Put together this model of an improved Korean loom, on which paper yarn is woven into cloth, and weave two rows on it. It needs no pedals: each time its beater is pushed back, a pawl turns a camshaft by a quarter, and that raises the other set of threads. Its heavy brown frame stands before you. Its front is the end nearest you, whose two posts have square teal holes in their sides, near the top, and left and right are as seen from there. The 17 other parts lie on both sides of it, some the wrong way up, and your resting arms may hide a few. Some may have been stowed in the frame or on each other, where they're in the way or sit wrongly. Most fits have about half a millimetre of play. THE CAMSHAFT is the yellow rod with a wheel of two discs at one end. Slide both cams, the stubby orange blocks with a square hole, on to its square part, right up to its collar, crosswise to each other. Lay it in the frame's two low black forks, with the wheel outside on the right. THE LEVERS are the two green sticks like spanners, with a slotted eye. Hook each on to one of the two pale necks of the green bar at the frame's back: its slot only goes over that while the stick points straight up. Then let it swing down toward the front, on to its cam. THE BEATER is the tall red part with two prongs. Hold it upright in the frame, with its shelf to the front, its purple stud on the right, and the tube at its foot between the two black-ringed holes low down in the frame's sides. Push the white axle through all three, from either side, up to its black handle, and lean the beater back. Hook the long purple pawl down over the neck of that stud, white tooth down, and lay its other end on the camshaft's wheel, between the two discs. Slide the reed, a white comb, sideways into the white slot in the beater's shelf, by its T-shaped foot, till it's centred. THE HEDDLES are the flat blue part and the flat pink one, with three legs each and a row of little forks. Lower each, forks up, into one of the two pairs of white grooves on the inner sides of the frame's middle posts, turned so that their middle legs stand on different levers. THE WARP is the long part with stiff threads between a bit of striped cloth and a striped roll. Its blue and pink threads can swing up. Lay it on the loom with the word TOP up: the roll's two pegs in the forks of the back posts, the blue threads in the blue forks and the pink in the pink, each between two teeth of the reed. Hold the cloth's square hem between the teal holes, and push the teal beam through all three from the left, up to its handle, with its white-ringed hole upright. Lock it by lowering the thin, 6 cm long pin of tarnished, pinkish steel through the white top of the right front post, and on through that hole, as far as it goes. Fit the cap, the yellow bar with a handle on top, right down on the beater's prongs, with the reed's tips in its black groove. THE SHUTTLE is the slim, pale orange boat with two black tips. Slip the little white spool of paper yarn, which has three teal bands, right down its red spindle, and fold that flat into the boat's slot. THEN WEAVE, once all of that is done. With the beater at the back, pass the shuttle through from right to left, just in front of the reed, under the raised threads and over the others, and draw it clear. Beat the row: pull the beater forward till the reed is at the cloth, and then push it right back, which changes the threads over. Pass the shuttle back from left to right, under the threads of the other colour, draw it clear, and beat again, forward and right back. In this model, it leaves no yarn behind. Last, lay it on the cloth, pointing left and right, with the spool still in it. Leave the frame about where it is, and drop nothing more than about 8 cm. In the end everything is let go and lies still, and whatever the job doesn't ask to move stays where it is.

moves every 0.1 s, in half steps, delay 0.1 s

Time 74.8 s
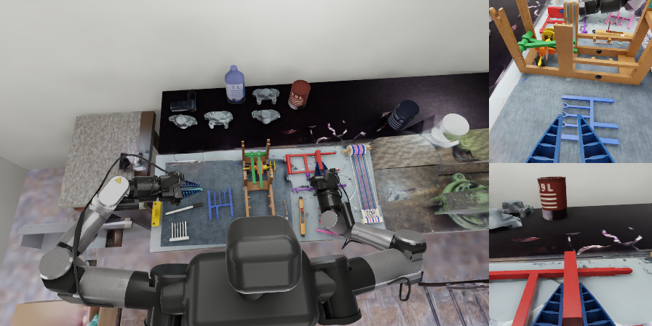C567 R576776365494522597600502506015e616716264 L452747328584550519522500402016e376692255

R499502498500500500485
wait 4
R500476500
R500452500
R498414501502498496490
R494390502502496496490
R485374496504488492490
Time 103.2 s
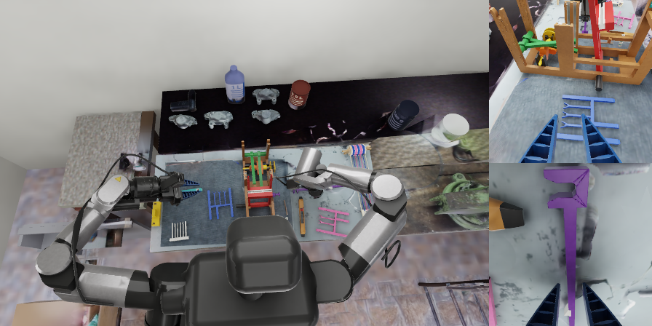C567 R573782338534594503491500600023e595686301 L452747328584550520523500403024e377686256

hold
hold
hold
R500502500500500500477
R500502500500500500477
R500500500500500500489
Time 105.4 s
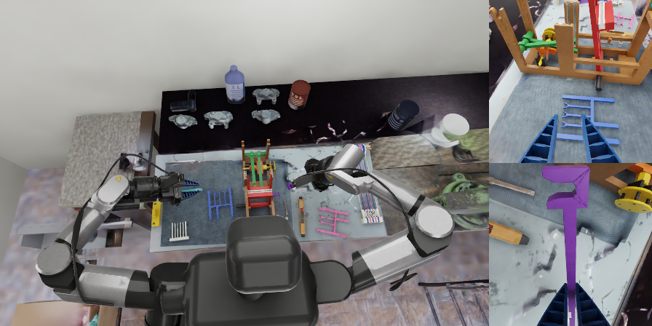C567 R557760342482596520461474588008e611676279 L452747328584550520523500403024e377686256

R452486511527468551493
R472492509522480536493
R474496508521484532493
R475496510522486529493
R473502506519484528493
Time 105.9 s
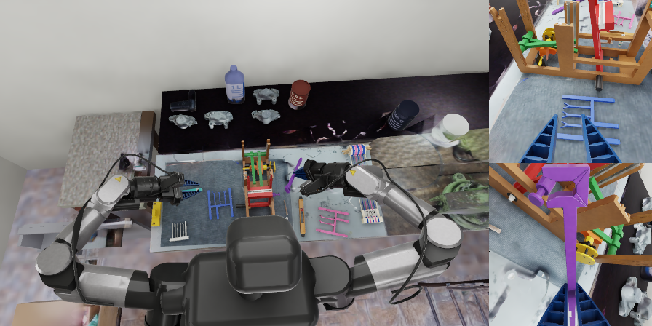C567 R543754344435570529457434562008e616679270 L452747328584550520523500403024e377686256

R472498509522484529493
R466502506524484532493
R470504506522490529493
R460504508528486539493
R470500506525488529493
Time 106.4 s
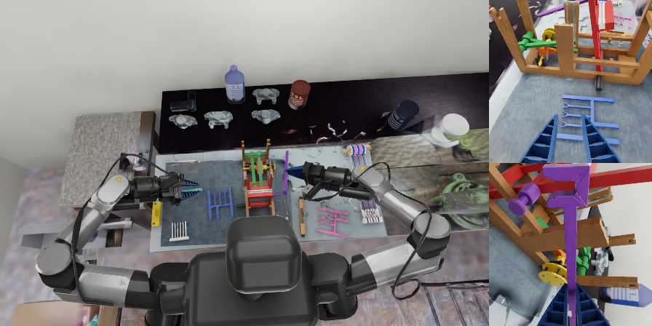C567 R536753347417546532468415541008e617687272 L452747328584550520523500403024e377686256

R468510507524490532493
R457502512537488540493
R461514507529492536493e471620515
R473516506521496527493e468598507
R489508505512498514493
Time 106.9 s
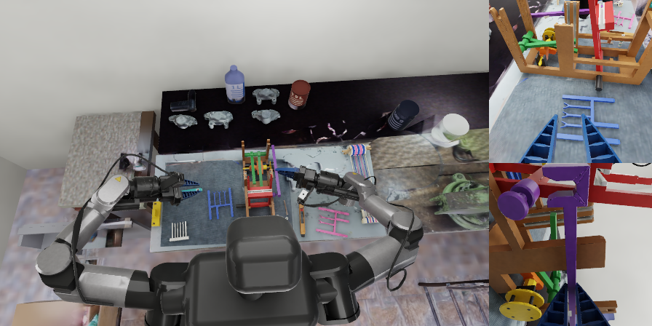C567 R525755349405507529495401510007e612711278 L452747328584550520523500403024e377686256

R495502503
R501496502
R500496500
R500496500
R498496501
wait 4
R501502504500502500493
R502504506
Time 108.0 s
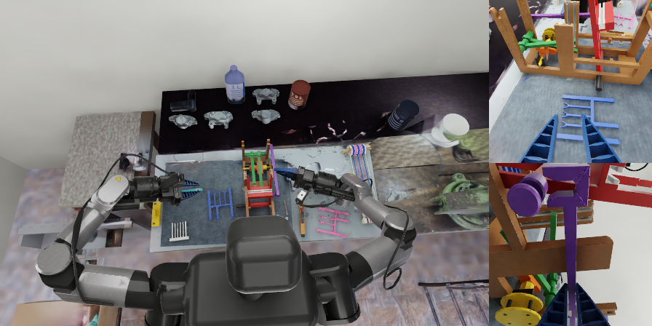C567 R524756349404503529499400507008e610716278 L452747328584550520523500403024e377686256

R502506506
R499508503
R500508500
R499510498
R499514498
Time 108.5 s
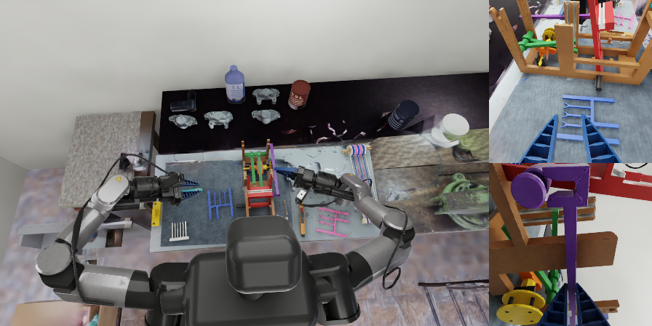C567 R525756350404502529500400507008e610717279 L452747328584550520523500403024e377686256

R499514498
R502514499
R502512499
R501510497
R501510497497502499493
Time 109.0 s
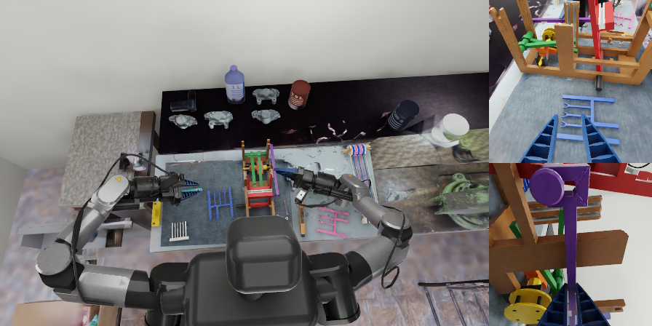C567 R525759350404502529499400507008e609719279 L452747328584550520523500403024e377686256

R501512497494502499493
R499512498493500500493
R499512498491500501493
R499512498493500500493
R501512497493500500493
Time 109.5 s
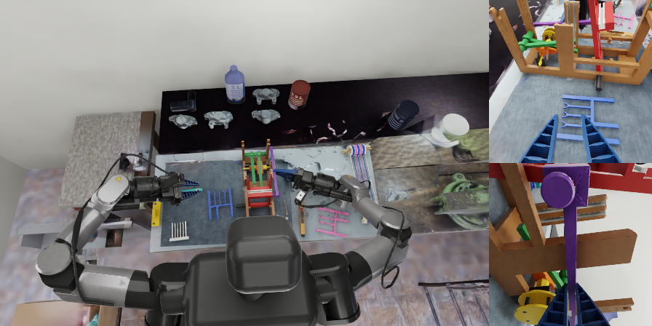C567 R524761350405504530499401511008e608720279 L452747328584550520523500403024e377686256

R500512500492500498493
R500512500492500498493
R500512500493500500493
R502512499493500500493
R499508498
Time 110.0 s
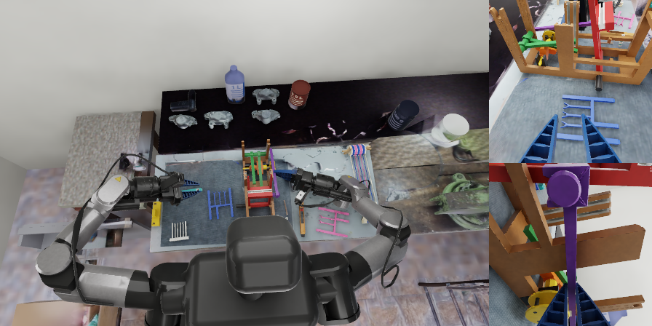C567 R525764350405506529499402518008e608720280 L452747328584550520523500403024e377686256

hold
hold
hold
R500502500500500500514 L489510483488496503540
R500502500500502500508 L478522467477492508540
R500502500500502500505 L469530454458482521536
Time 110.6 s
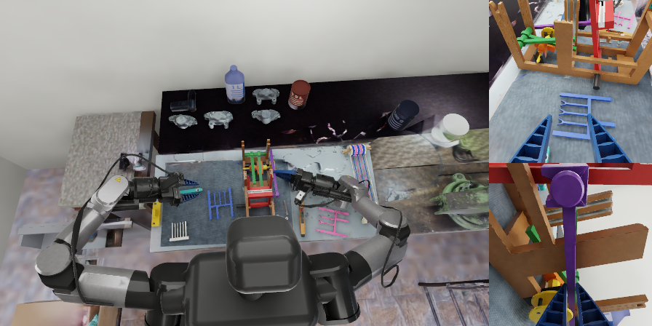C567 R524764350405506529499402519009e608720280 L452747327584551519524497403037e377685256

L467532450444474528516
R511498498 L467526455443470534506
R521498495 L469526458441466537500
R537498490 L472524459445460540500
R545498489 L473524460447456543500
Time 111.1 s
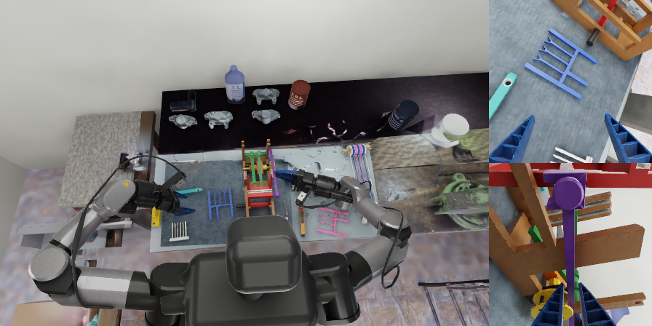C567 R527764348405506529500402519016e609718279 L442756314561579505557460428073e378680255

R558486483476500497500 L472526459451452545500
R568472479455500497500 L473526460456450546500
R568462476436502495500 L473526456463450549500
R561466476423504494500 L473526456466450550500
R558466478422508492500e519424478 L473526456474456544500
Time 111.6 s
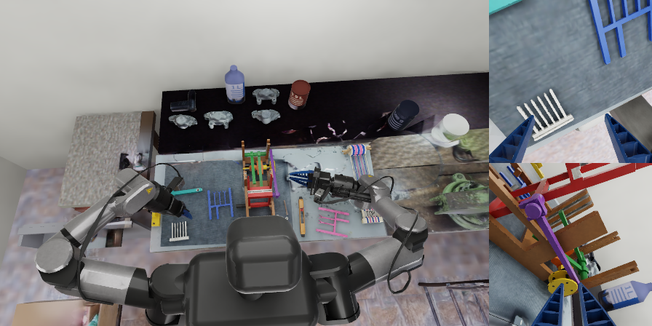C567 R540760344405516526499413549016e615707275 L434763304529595489592470477073e379681261

R554468480423510489500e513436479 L472526459482462541500
R555466482425514488500 L474522462488474529500
R555464482426518487500 L479520466492486517500
R554466480436518488500 L487512480496492508500
R551468483446518488500 L493504490
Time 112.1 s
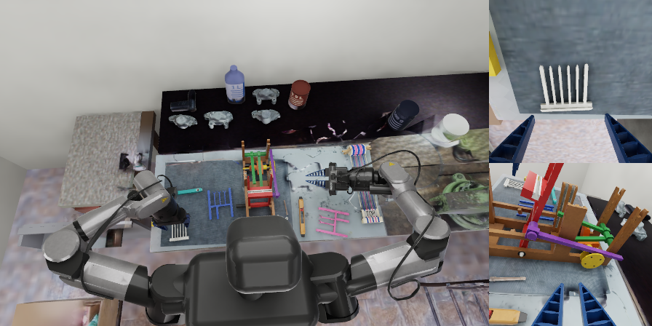C567 R555752338410540516503470595016e617689271 L428769294503598479599499511073e381684267

R547474488463514491500
R541474489479508495500
R524488493491504497500 Le503486501
R509496499 Le503486501
hold
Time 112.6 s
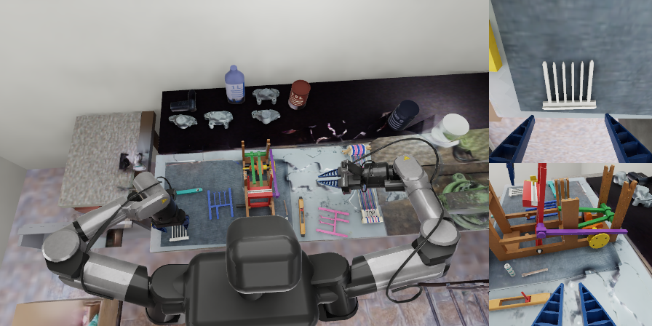C567 R565746335414550511512500599016e618683268 L427770292503597477599500512073e381683266

hold
hold
hold
hold
hold
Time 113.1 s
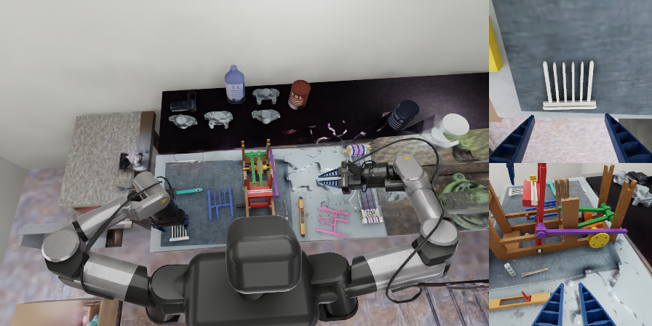C567 R565746335414550511513500599016e618683268 L427770293503597478599500512073e381682266

hold
hold
L501518497
L499534496
L499544491
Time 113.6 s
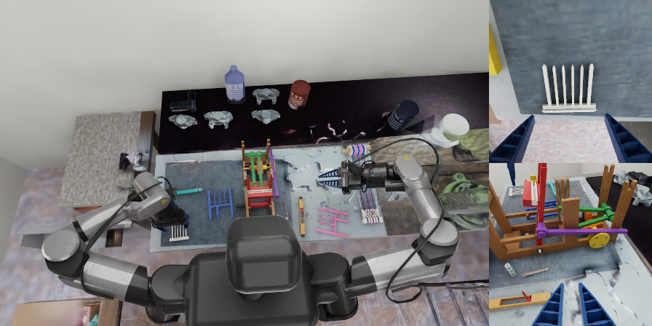C567 R565746335414550511512500599016e618683268 L427772293503598479599500512073e381682267

L501546490
L502540489
L502534489
L500522493
L500514493
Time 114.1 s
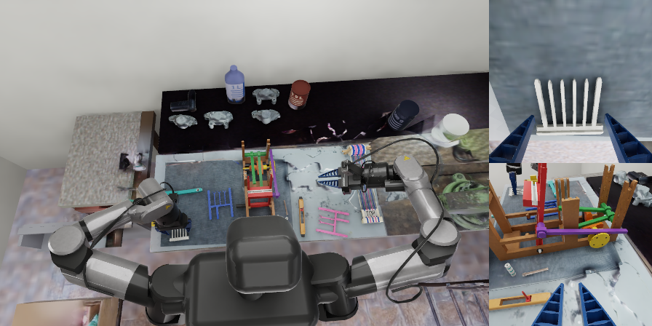C567 R565746335414550511512500599016e618683268 L427781291503598478599500512073e381686268

L501508497e503492505
L501504497e503492505
hold
hold
hold
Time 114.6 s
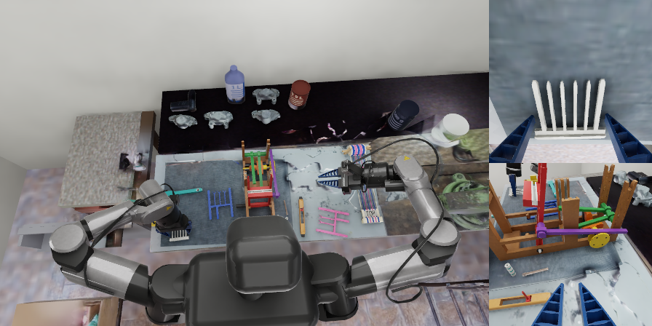C567 R565746335414550511512500599016e618683268 L427782290503597478599500512073e381685269

L500500500501500502460
L501500502501500502460
L501500502500502500460
L498500501500500500460
L500500500500500500460
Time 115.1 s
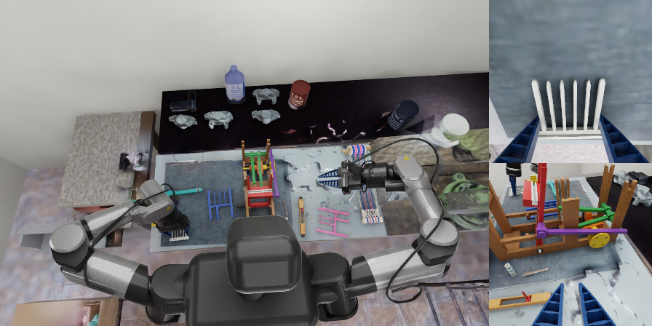C567 R565746335414550511512500599016e618683268 L427782291502598478599500511059e381685269

L500500500500500500460
hold
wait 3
R479490502506496498540 L502478503
R456480503512492497540 L506454506
R430466504532476490540 L530438533504514485490
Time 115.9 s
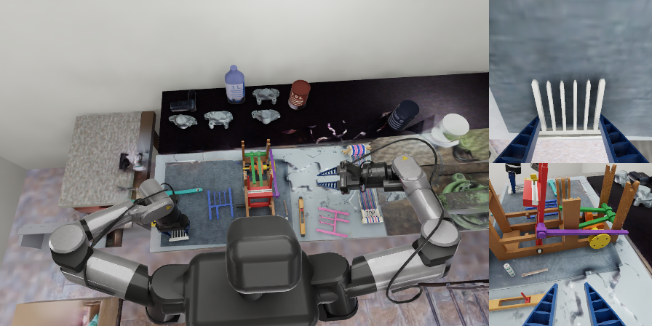C567 R562745335415551511511497599038e618682268 L427779290502597477599500512059e381685269

R417460505550464485525 L551432555507526471490
R415456506561456483513 L560432568514538457490
R423460504564452481500 L565434567518548444490
R428462505565450483500 L557438563524546443490
R428464505564448484500 L551444557527544443490
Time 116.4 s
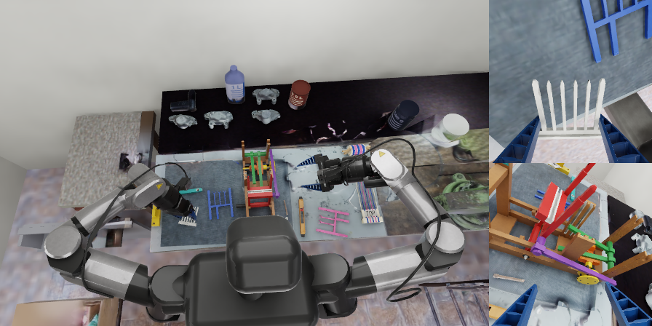C567 R544737336420560508474453584073e617679268 L441762304531593482591466476059e382682269

R432468502561446483500 L547448553533544444490
R433468501559444484500 L548450554538542445490
R435468503558442485500 L549450551542538448490
R436468502558440485500e482524548 L549450551546536447490
R436468502556440486500e476528554 L548450550550532449490
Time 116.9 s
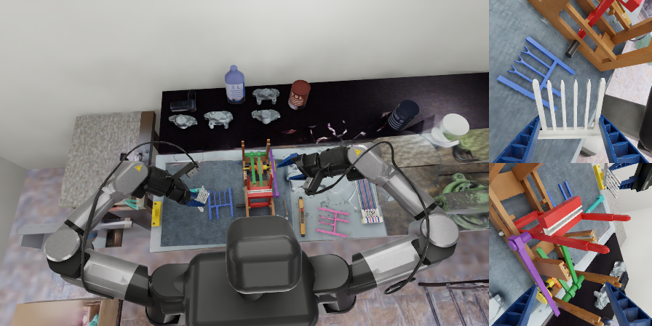C567 R529731337427568505435429527073e613681276 L455748317568573491546448429059e381685268

R435470500554440488500 L549450551553528450490
R436472502552438487500 L554444555556522450490
R436468502552436487500 L556442559557518452490
R435468503550436488500 L552444556549514462490
R435466503550434488500 L551446555539508469490e518558531
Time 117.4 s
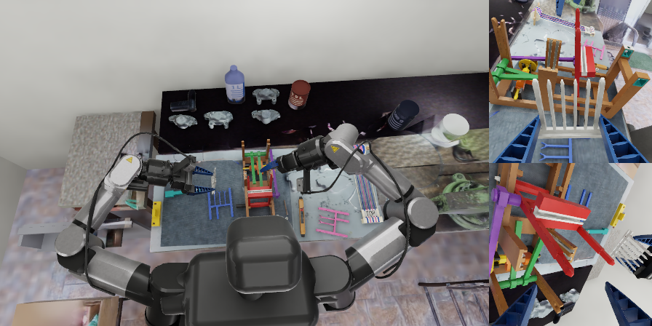C567 R514725338435576501432443454073e605685291 L468733331592540500508481402059e382695271

R432466502548432489500 L542456544525504480490e519542528
R429464502545432489500 L530468533512500489490
R425464503544432490500 L514484517
R420462503542432491500 L506492506
R419462501533442492500
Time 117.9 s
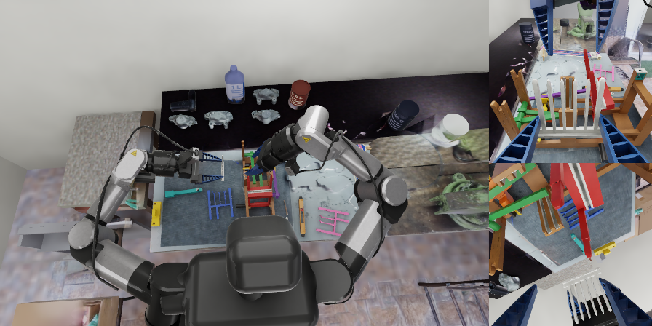C567 R497717339444583498473480406073e587683305 L476725339596527503504497400059e385703277

R419462501527450494500e410454527
R435470500518468495500e430454514
R449476503509484496500
R471486500504492499500
R489496498
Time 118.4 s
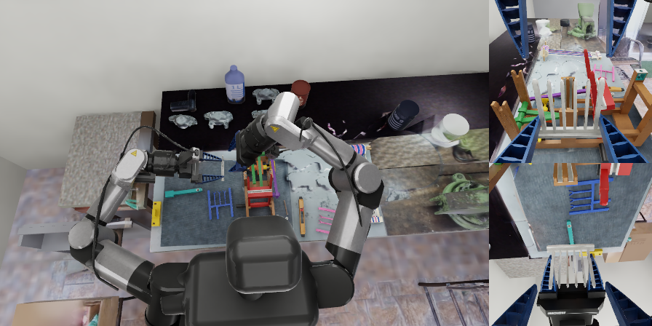C567 R482710340449586496503498400073e569675311 L476725339596527503504497400059e385703277

hold
hold
hold
R490516499
R478532500
R476540497
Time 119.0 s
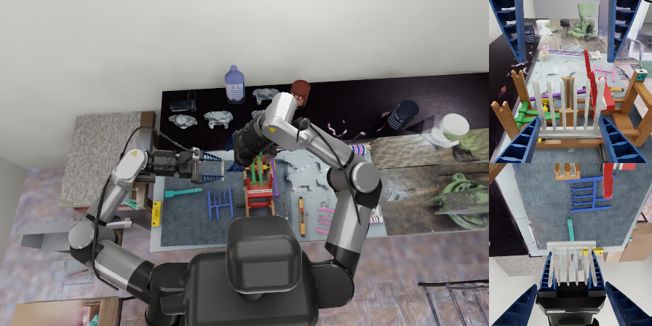C567 R480711340448586497504499400073e568675311 L476725339596527503504497400059e385703277

R479536495e493492500
R487524495e497482495
R497512499
hold
hold
